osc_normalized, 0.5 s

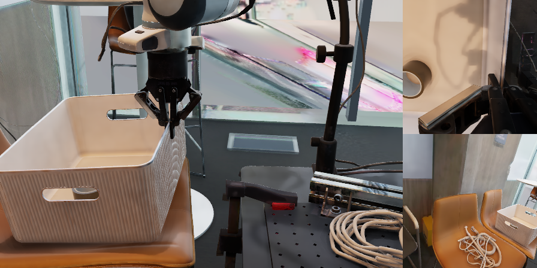R 487 -292 147, -1 3 -100, -100 -1 1, 5. Camera 328 545 506, 11 -91 -39, -99 -12 0

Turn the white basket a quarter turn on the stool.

[-0.006, -0.007, -0.002, 0.002, 0.003, 0.011, 0.94]
